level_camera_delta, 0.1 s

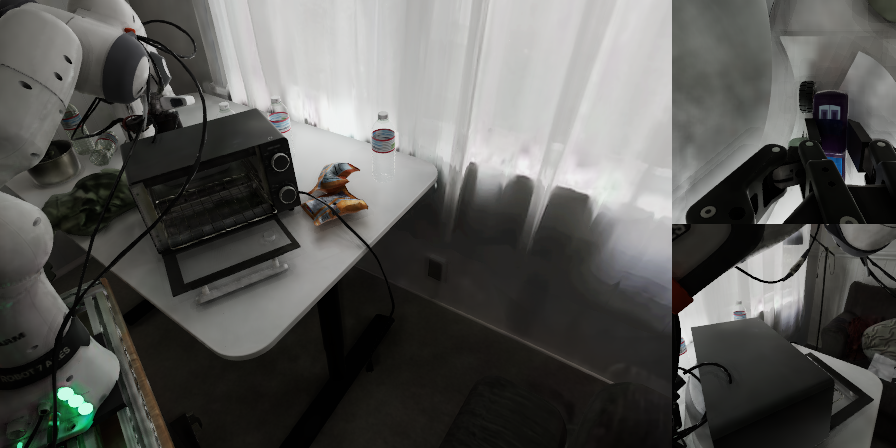R -479 609 1017, 16 94 -31, -71 33 62, 26. Camera 653, -5 63 77, 100 7 0

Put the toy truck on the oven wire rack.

R500493501500500500474
